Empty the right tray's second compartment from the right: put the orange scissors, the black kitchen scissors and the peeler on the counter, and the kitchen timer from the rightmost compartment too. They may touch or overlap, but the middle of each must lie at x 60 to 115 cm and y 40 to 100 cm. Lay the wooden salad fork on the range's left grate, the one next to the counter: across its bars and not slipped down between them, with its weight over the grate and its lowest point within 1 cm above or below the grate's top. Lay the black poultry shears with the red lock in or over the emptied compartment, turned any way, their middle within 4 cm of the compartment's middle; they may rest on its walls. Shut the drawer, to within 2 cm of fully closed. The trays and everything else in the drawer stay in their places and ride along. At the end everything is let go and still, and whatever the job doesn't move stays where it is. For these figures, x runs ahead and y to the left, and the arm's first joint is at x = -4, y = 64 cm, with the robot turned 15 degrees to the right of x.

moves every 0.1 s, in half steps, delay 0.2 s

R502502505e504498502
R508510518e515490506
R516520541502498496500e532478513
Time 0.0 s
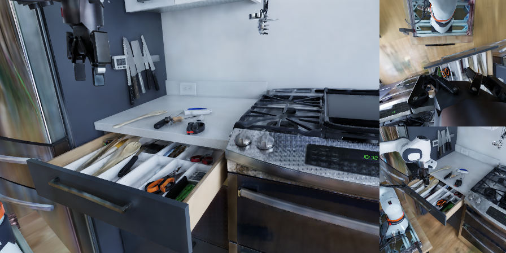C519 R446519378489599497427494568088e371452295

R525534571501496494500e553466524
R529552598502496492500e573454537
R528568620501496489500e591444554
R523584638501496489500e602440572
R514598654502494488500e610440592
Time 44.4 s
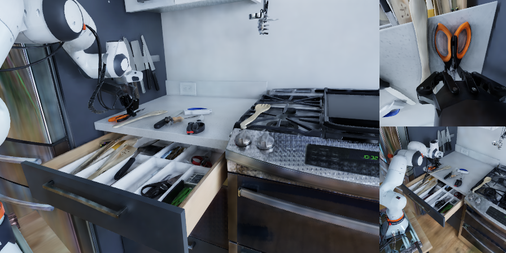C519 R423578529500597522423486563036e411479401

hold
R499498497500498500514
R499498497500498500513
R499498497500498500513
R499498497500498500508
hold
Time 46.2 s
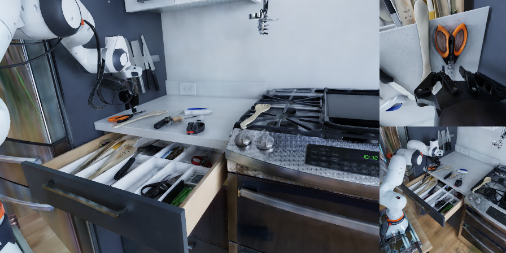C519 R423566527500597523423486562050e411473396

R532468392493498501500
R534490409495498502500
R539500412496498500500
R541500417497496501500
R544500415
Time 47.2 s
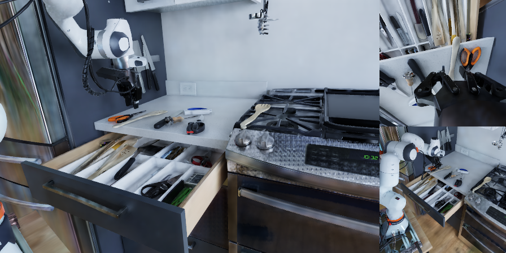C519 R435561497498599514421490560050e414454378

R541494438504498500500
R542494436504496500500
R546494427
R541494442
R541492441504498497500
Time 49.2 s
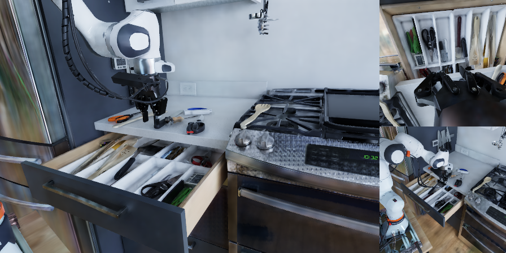C519 R465564443493600506417491555050e415441351

R543502442
R544516440499496497500
R547528435497494496500
R543524451500496496500
R537540470501496494500
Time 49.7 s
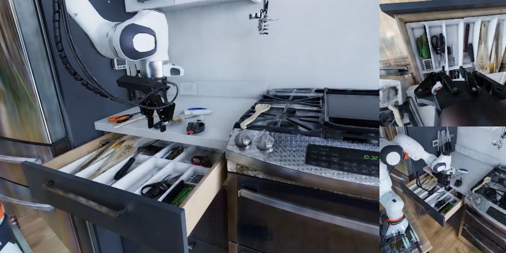C519 R471567430491600503416491554050e415440347

R530556487504498493500
R527570496505498491500
R529572502504498493500
R528568506504500493500
R529558514504500493500
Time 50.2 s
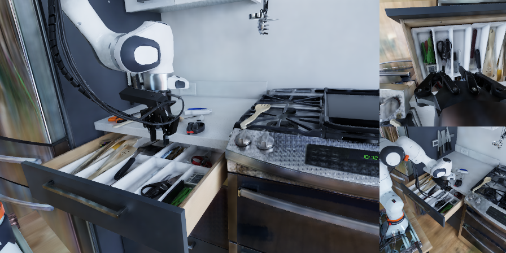C519 R472576424491600502416491553050e417441349

R529546518504500493500
R528538520504500493500
R528530520505500491500
R525526521507500492500
R525524521506500494500
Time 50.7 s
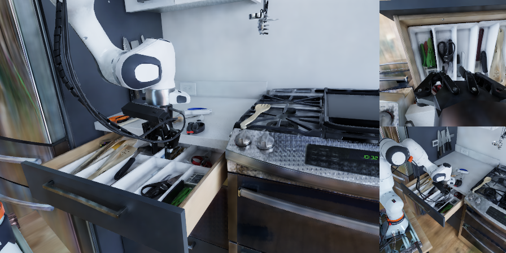C519 R473585423491600501416492553050e420443354

R523524521506498494500
R523524521504498493500
R523520521504498493500
R523514521504500493500
R523508524507500492500
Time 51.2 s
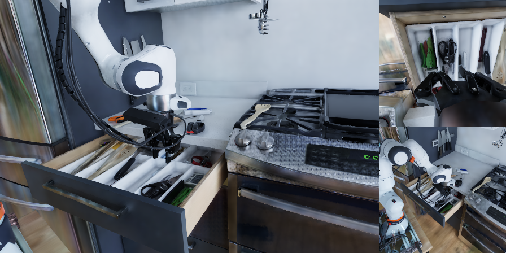C519 R473589422491600501416491553050e421444356

R522504526507500492500
R521504525507500492500
R520504522504498493500
R517504519503498495500
R513504514
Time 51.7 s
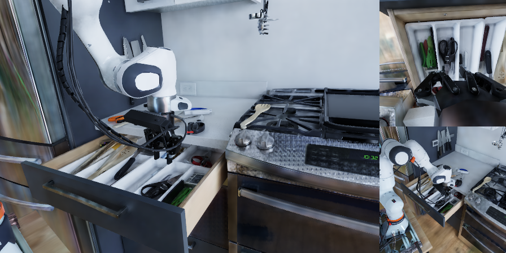C519 R474589424493600503416492553050e422444357

R512502511
R510500508
R507498504
hold
hold
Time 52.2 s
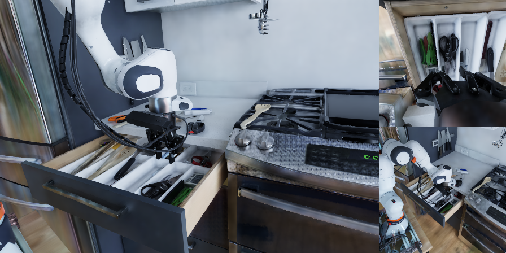C519 R476590426494600504415493553050e422445359

R497500496
R497500496
R497500496
R497500496
R497500496
R497500496
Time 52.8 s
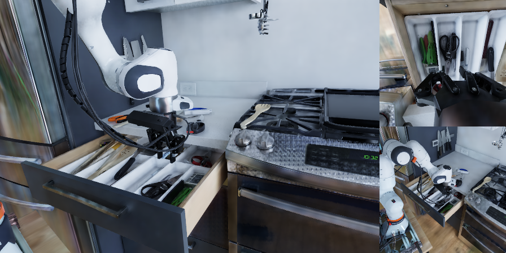C519 R476590426494600504415493552050e423445359

R497500496
R497498496
R497498496
R497498496
R497498496
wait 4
R501526507502502501487
R503552515503504504487
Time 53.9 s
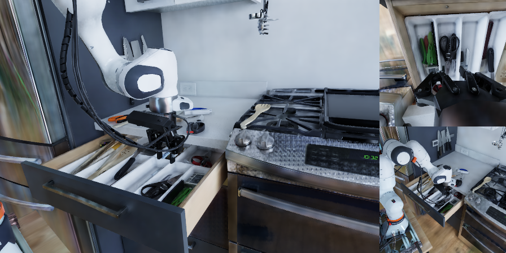C519 R476590425494600503415493552048e423446360

R506580522503504504490
R512598532505504503500
R517598539506502501500
R520592538506502501500
R520578534507500499500
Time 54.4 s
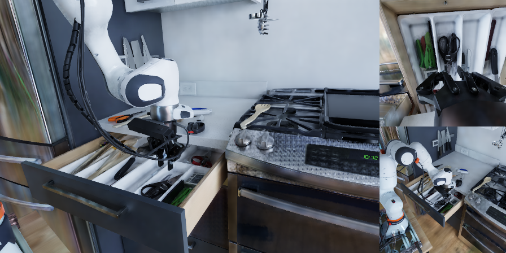C519 R475601426491600503417491554036e427450366

R520564529505500498500
R518552526506500497500
R514542521506500497500
R509534516506500497500
R509532512506500497500
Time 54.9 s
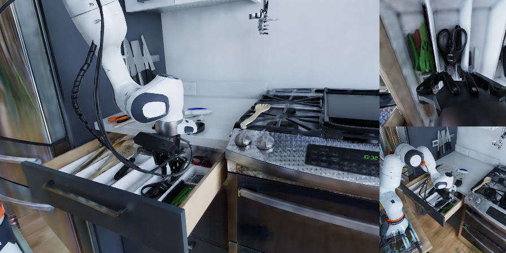C519 R476610428490599503417490555036e432455373

R509530509506500497500
R509530509506500497500
R507528508506500497500
R509522509506500497500
R508518511506500497500
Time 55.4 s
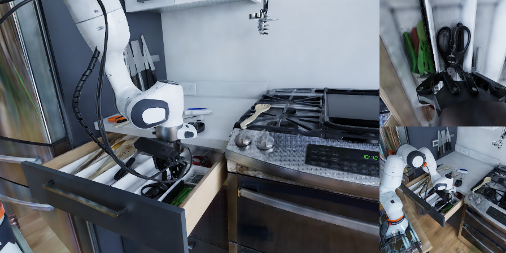C519 R476613428490599503417490555037e433457374

R508516511
R508516511
R508514511
R508514511
R505514507
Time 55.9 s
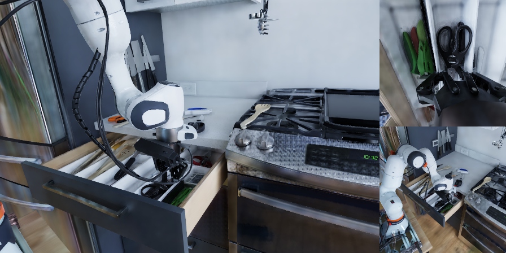C519 R476614428490599504417489555037e434458374

R504510505
R504508502
R502508501
R503508499
R503508499
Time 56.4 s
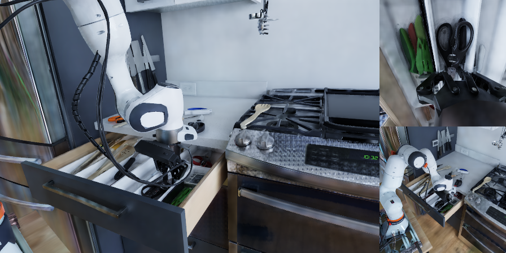C519 R476615429491599506417489554037e434458375

R503508499497500501463
R503508499497500501463
R501508498497500501465
R500508496497500501465
R500508496497500501465
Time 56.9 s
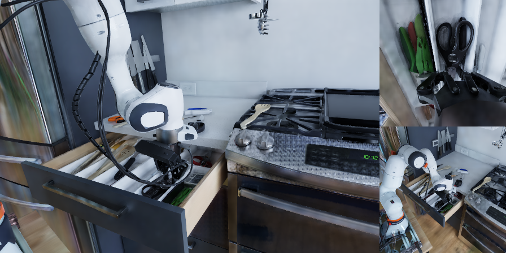C519 R477615429491599507417489554034e434458375

R500508496
R500508496
R500508496
R500508496
R500508496
R500508496
R498482492
R496456486
R494422485
R492388482
R487348477
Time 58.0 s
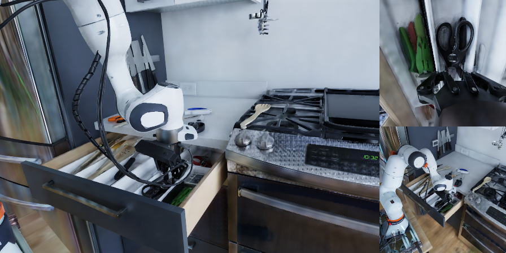C519 R477614430492599507417489554034e433457373

R480320473
R476352469
R472348464
R469348460495504502490
R471348461495504502490
